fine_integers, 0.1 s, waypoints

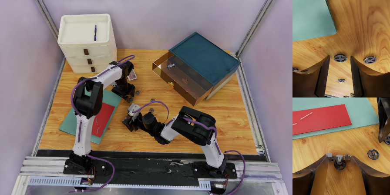R 244 127 34, 49 84 -23, 87 -50 0, 44. L 383 122 14, 1 0 -100, 86 -51 1, 38. Camera -164 1 957, 51 2 -86, 3 -100 -1
24386,12673,3410,-17957,-10347,-14161,4417,38337,12168,1371,27259,15571,98,3806

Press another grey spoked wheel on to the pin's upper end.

24389,12680,3367,-17942,-10410,-14074,3783,38337,12168,1371,27308,15609,263,3099
